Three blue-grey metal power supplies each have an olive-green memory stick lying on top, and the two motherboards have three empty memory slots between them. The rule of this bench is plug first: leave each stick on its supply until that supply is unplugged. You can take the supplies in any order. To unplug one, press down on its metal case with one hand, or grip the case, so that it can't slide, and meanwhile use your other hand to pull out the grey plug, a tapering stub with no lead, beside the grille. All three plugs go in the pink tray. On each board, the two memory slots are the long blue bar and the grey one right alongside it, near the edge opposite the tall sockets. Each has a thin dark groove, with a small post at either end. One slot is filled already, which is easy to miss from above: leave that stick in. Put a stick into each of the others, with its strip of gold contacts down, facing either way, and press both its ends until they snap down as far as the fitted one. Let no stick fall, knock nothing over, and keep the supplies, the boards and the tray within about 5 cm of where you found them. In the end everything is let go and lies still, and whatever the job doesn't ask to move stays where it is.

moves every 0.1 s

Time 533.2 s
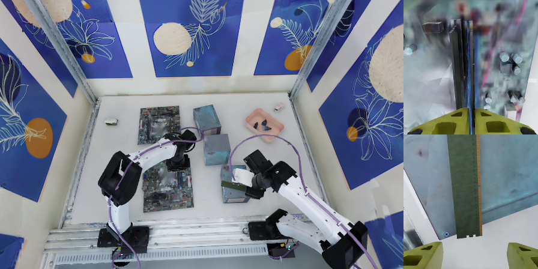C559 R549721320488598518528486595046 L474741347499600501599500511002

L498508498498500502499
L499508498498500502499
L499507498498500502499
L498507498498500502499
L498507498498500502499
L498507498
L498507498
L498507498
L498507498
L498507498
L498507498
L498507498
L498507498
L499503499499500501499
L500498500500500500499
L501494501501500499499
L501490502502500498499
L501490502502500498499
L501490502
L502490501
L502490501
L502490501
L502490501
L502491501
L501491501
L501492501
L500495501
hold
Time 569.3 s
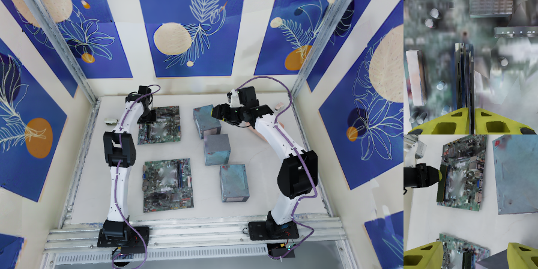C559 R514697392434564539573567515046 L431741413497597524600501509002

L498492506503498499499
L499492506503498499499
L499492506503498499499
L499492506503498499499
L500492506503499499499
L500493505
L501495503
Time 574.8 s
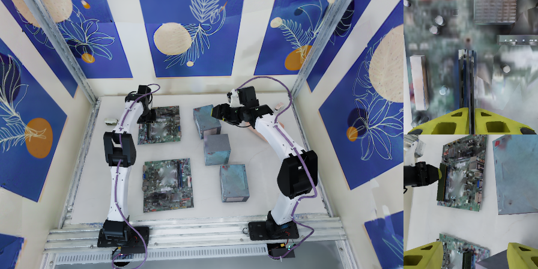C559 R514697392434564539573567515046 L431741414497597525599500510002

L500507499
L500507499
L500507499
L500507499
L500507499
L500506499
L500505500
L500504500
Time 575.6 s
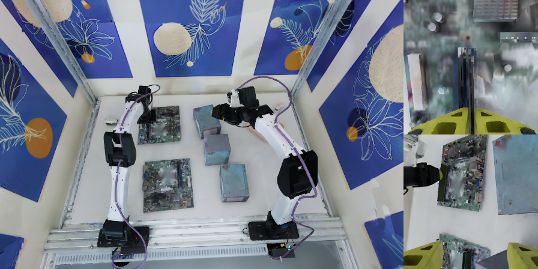C559 R514697392434564539573567515046 L431742414497597524599501510002

L500504500
L499504500
L500503501
L500502501
L500502501
L500502501
L499502500
hold
hold
L501502500
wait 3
L500498501
L500494501501500499499
L501490502502500499499
L501487503
L501487503
L501487503
L501487503
L501487502
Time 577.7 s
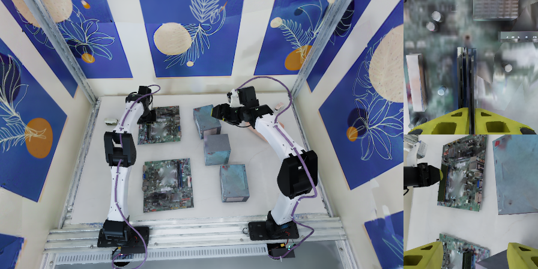C559 R514697392434564539573567515046 L431743414497597524600501510002

L501487502
L501487502
L501488502
L501490500
L500494498
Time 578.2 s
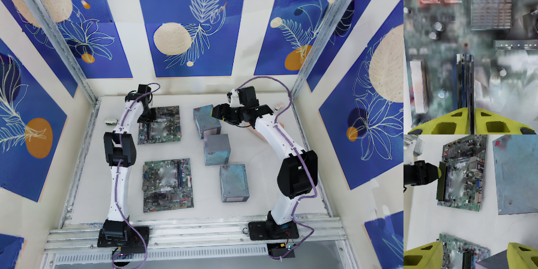C559 R514697392434564539573567515046 L431740415497597526600500510002

L500496497
L500496498
L500496499
L500496500
L500496500
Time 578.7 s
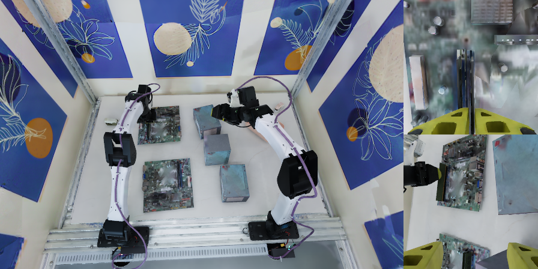C559 R514697392434564539573567515046 L431741414497597524600500510002

L500495501
L500496500
L500496500
L500496501
L500496501
L499496501502501501499
L498496501
L498496501
L499494503
L500493504503501500499
L500493504503501500499
L499493504503501500499
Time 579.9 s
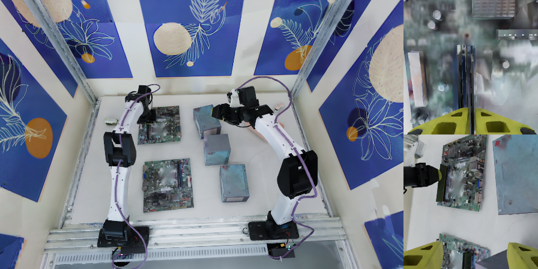C559 R514697392434564539573567515046 L431741414497597523600500510002

L500494504
L500496504
L500499503
hold
hold
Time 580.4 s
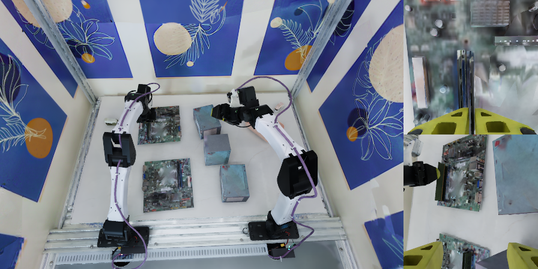C559 R514697392434564539573567515046 L431739415498597526600500509002

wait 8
L499502499
L498501500500498500499
L498501499
L498501500
hold
hold
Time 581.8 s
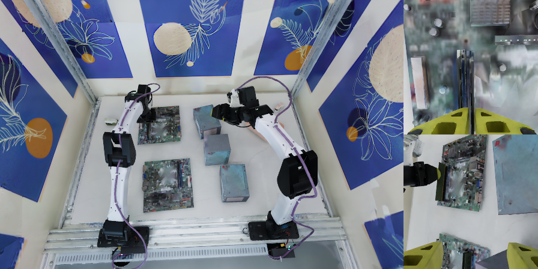C559 R514697392434564539573567515046 L431740415498597526600500509002

hold
hold
hold
hold
hold
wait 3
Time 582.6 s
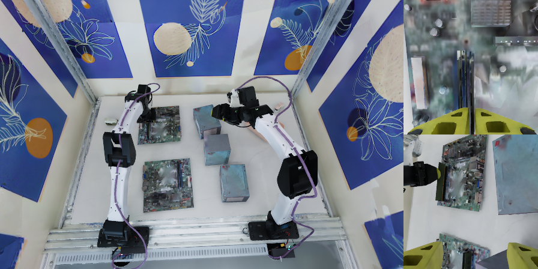C559 R514697392434564539573567515046 L431740415498597526600500510002

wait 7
L499499500
L498499500
hold
hold
hold
hold
hold
hold
L502499500
L504500500
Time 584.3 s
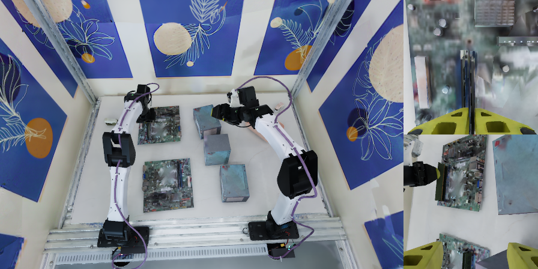C559 R514697392434564539573567515046 L430740415497597526599500510002

L504500500
L504500500
L504500500
L504501500
L504500500
L504501499
L503500500
L502501500
hold
L501500500500501500499
L502500500
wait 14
L500502500
L500505499499501500499
L500507499
L500510498498501500499
L500512498497500501499
L499514497497500501499
L500514498497500501499
L500514497497500500499
L499514497497500500499
L499514497497500500499
L499514498497500501499
L499514498497500501499
L499514498497500501499
L499514498497500500499
L499513498497500500499
L499513498497500500499
L499511498
